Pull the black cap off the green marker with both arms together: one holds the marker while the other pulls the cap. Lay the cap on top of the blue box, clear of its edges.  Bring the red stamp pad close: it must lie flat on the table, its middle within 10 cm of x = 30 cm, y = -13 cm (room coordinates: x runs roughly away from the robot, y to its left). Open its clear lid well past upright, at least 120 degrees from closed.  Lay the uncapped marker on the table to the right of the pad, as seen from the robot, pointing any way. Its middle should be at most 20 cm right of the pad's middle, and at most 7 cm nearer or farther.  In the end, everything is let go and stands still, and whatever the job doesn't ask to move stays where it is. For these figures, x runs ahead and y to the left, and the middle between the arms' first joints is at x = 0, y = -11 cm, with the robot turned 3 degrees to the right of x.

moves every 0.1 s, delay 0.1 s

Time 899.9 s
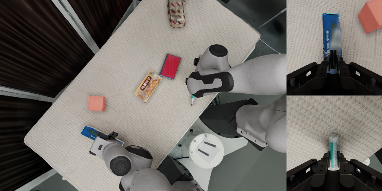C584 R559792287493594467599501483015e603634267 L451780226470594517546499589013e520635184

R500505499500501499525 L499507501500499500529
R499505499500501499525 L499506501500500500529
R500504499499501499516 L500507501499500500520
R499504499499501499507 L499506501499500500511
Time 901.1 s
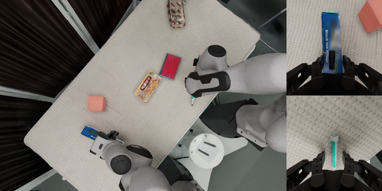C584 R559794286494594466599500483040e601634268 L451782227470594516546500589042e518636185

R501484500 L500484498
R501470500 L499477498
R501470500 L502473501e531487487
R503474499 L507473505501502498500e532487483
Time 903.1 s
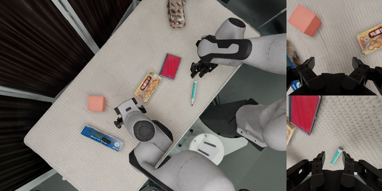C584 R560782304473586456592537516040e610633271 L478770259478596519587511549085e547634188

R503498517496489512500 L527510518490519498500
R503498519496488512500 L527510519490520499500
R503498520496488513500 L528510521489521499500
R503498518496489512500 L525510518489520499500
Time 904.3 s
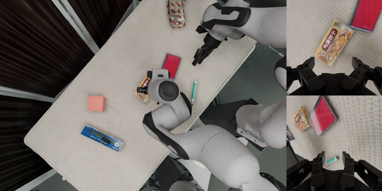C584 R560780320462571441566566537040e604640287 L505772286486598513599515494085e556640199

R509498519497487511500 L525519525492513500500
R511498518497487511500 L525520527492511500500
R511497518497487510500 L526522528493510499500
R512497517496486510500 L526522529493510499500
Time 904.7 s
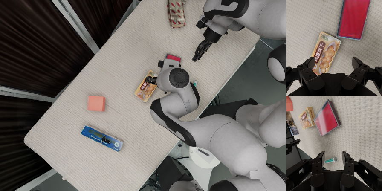C584 R559780325460566436554573542040e602644293 L514776295486598510597516482085e561644205

R511497513497489507500 L519519522494508498500
R511497514497489508500 L518519522494508498500
R510497512497488508500 L517518521494507498500
R510496512497488508500 L517517520494507498500
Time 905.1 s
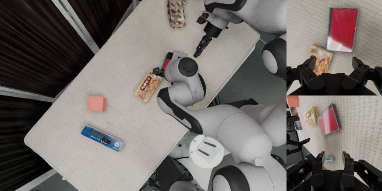C584 R560780329460561432544578545040e601648298 L522780304486599509595516474085e565650211

R510497512497489507500 L516515518495507498500e497516518
R510497509497491505500 L511513513495505498500e495512514
R511497508497491505500 L505514506495504498500
R511496507498491505500 L499514501496502498500
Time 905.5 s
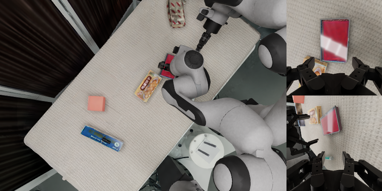C584 R560780333460558429535581547040e601651302 L528784310487599508594515468085e566655215

R511496508498492505500 L497514498496502498500
R511496507498492504500 L497514497496502498500
R512495507498492504500 L498513498497502498500
R512495506497492504500 L499512499497502498500
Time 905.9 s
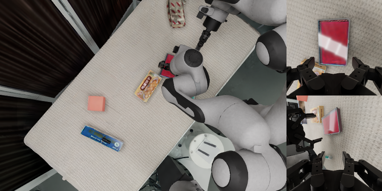C584 R560780335461556427529583548040e601654304 L528787311487599506593515468085e566657217

R512495506497493504500 L500512499498502498500
R511496505498493503500 L500511500498501498500
R511497504498494502500 L499508499498501498500
R511496501498495501500 L498506499
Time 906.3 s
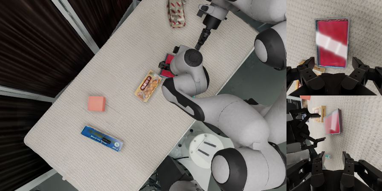C584 R560780337461554425524584548040e601656307 L529790311486599505593515467085e567659219

R511496500498496500500 L498504499
R512495499498496500500 L498503499
R512495499499496500500 L498502498499501497500
R510495500499497500500 L499502498499501497500
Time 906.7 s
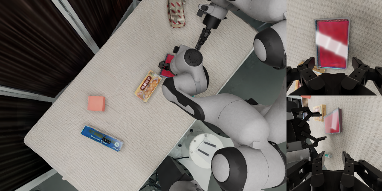C584 R561779337463553424523585548040e601656307 L529790311486599505593515467085e567659219

R506497501 L499502498
R503498500 L500500498
L501499498
L502498498
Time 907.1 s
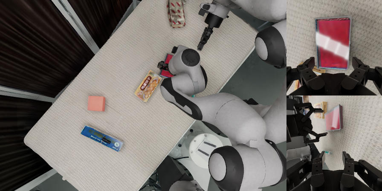C584 R563778337464552423522585547040e602656308 L528791311488599505593513466085e565659220

L503498498
L502498498
L502498498
L501498498
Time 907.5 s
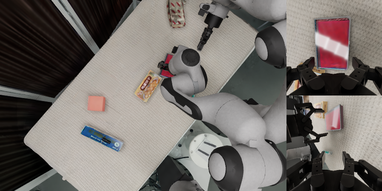C584 R563778337464552422521585547040e602656308 L528792311488599505593513466085e565659220

L500498498
L500499498
hold
L499500498
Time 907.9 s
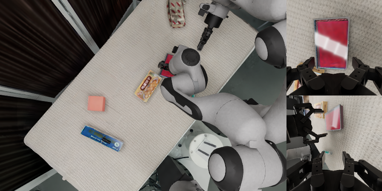C584 R563778337464552422521585547040e602656308 L529791311489599505593512466085e565659220

L499500498
L499500498
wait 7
L499504501
L498508501
L498513501
L498516502
L498518504
L497518506
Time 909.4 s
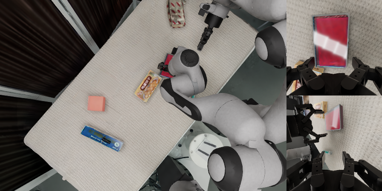C584 R563778337464552423522585547040e602656308 L528792309489599503593511466085e565659220

L495515508
L493512511
L492510513
L492509514
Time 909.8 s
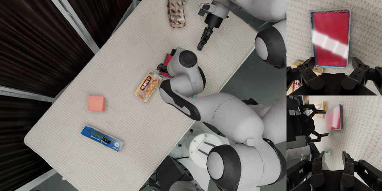C584 R563778337464552422522585547040e602656308 L527794308490599502593510466085e564660221

L494512515501501498500
L496515515500501496500
L497518515499501494500
L497520513498500493500
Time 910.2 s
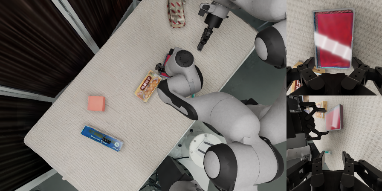C584 R563778337464552422522585547040e601656308 L526795309492600503593508465085e562660222

L498517512498500494500
L500513511499500496500
L501510511499500498482
L502509510499500499482
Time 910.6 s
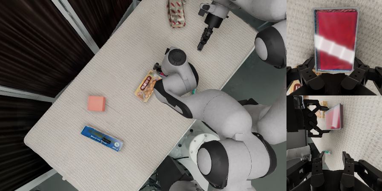C584 R563779337464552422522585547040e601656308 L525798310498600501594502465083e558662224

L502509510500500500485
L501510509500500500487
L501510508500500500487
L500510506500500501487
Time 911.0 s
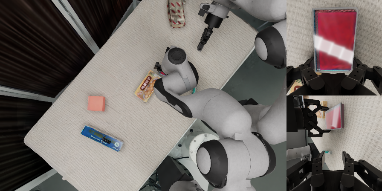C584 R563779337464552422522585547040e601656308 L525797311499600501594502465080e558662224

L500509504
L500509503
L500509503
L500509503
L500500503
L500491503
L500491503
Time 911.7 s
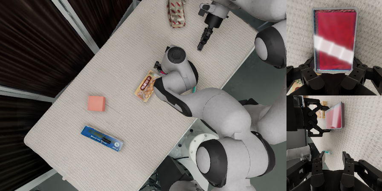C584 R563779337464552423522585548040e601656308 L525797312499600501594501465079e558663225

L500491501
L499492499
L499493498
L499493498
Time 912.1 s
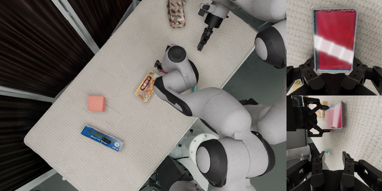C584 R563779337464552423522585548040e601656308 L526797313499600501593501465079e558663225

L499493498
L499493498
L499494498
L499495498
L499496498
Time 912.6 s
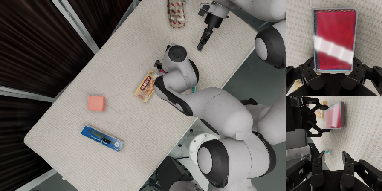C584 R563779337464552423522585548040e601656308 L525796313498600501593502464079e559663224

L500498498
L500499498
L500500497
L500500497
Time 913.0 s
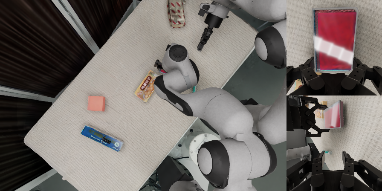C584 R563779337464552423522585548040e601656308 L525795313498600501594503465079e559662224

L500500497
L500500498
hold
hold
hold
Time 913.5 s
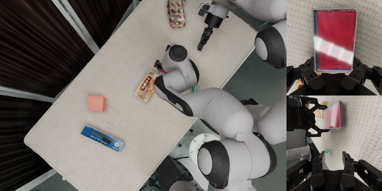C584 R563779337464552423522585548040e601656308 L525795312498600501594503465079e559662224

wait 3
L506490498500494499490
L511478496500489499490
L515473491500484499490
L516471486500481500490
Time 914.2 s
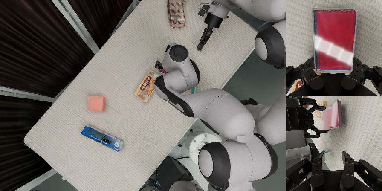C584 R563779337464552423522585548040e601656308 L527793312498600501596502471079e559660222

L514480477500478500490
L511489469500475500490
L509497464500473499490
L507500464500472499490
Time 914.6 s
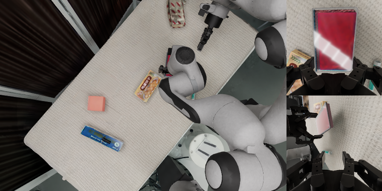C584 R563779337464552423522585548040e601656308 L531787306498600500600502493079e562655216

L507500466502472499490
L507499469503472500490
L508499470504471500490
L509499471504471500490
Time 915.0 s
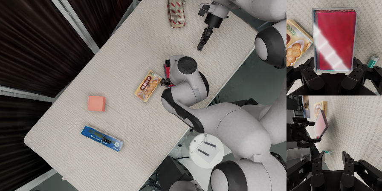C584 R563779337464552423522585548040e601656308 L533787295498600497598502520079e564650211

L509499471504471500490
L508498471504471500490e501485479
L507498472505471500490e499485479
L507497472505471499490
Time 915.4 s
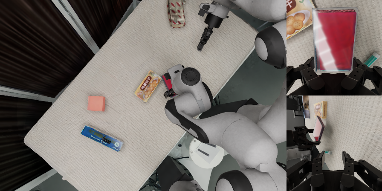C584 R563779337464552423522585548040e601656308 L536788284499600496588503547079e566647206

L507497472505471499490
L507497472504471499490
L507497473504471500490
L507497474504471500490
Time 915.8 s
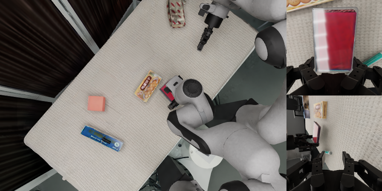C584 R563779337464552423522585547040e601656308 L539788274500600497572503570079e566643200

L506498478505471500490
L504500482505471500490
L502504488505479501490
L500507493504487501490
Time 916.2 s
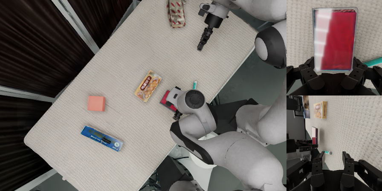C584 R563779337464552423522585547040e601656308 L541789265501600497550502587079e566640196

L498512500504493501490
L498516505504495501490
L496520508504497502490
L492523510504500503490
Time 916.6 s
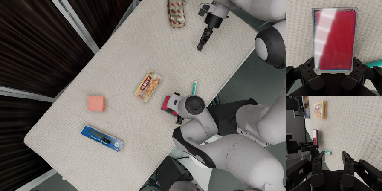C584 R563779337464552423522585547040e601656308 L543792261503600498542501591079e566640196

L490519511503501503490
L490513513503501503490
L491508516503501503514
L492504517504501503506
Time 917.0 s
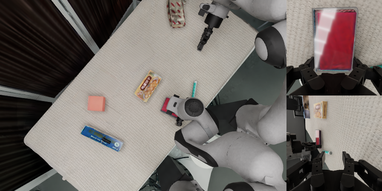C584 R563779337464552423522585547040e601656308 L543796259502600497541501591079e568643199

L493504517504501502506
L493504516504501502500
L494504512502501502500
L495504508
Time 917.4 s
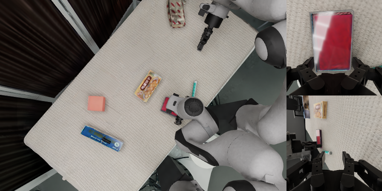C584 R563779337464552423522585547040e601656308 L542796262502600500542499591085e568644200

L497503504
L499501502
hold
hold
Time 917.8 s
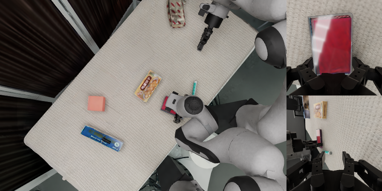C584 R563779337464552423522585547040e601656308 L541798264500600500542500591085e570645201

L501486499
L501473499
R493501487 L499461496
R487503473 L499453489
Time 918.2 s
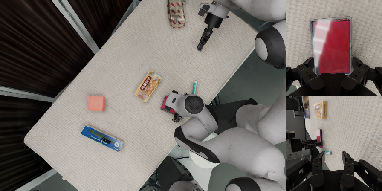C584 R563779337464552423522585547040e601656307 L539795266497600502543500590085e570644199

R482503463 L501454480498498496500
R480503457 L495462468497497495500
R481502457 L489472458497497494500e409466450
R483501458 L484481451496497493500e445474454
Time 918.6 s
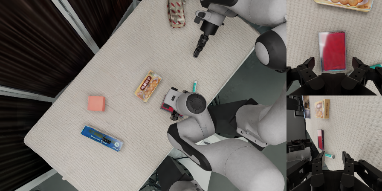C584 R558780327464552422522586547040e600654304 L534780267494600504544499590085e563637189

R488499468 L490491453496497492500e466483464
R488499468 L488495450495498492500e500492468
R487500468 L481494448494500495500e526498470
R485501464 L474490451495500498500
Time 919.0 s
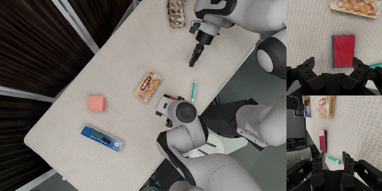C584 R553781316464552422522586547040e599651300 L528775259500600504542496591085e554632179

R488500471 L478491461496501501500
R487500469 L476489461496501502500e548509479
R485500468 L475489459496501501500e550512481
R483501464 L470488454496500501500
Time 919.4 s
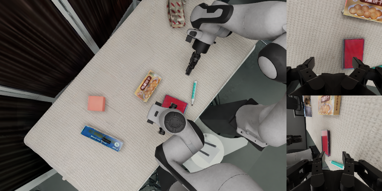C584 R549782307464552422522586547040e598648296 L520771252501600505542495591085e563632173

R487500471 L475491458495500501500
R486501470 L474490458495499500500e542515489
R485500469 L475490457495499499500e540517493
R483501465 L471488454496499499500
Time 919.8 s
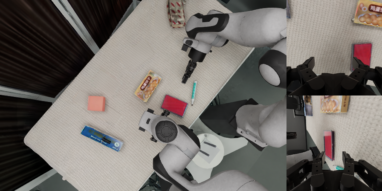C584 R544783297464552422522585547040e596647293 L511767244499600504543497590085e573635170

R486500472 L477491459496499499500
R487502474 L478491459496499498500e529515499
R488503477 L478491458496499497500e527515503
R488504477 L476490457496499497500
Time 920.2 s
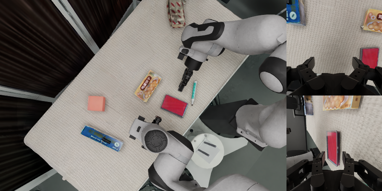C584 R540784287465552422523585547040e595645290 L502762237498600504543498590085e580638170

R490503481 L481492461497499497500
R492505487 L485494464497499497500
R494507493 L489496466497499497500e511508504
R495508497 L492498467496500497500e510507505
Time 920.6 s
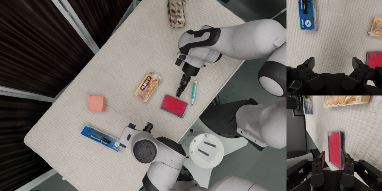C584 R538786282465552423524585547040e593645289 L493758231497600504542497591085e584641172

R495509498 L493499469496500496500
R495509498 L496500471496499496500
R495510498500498503500 L499501474496499496500
R495510498500498503500 L501502475496499496500
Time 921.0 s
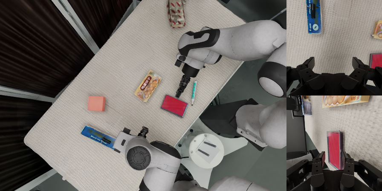C584 R537786281464553423525585547040e593646288 L489756227496600505543497590085e586642174

R495511499500498503500 L501502475495500496500
R495511499500498503500 L501502475495500496500e504504504
R494510499500498503500 L501502475495500496500e504504505
R494509500500498503500 L503503477495499496500
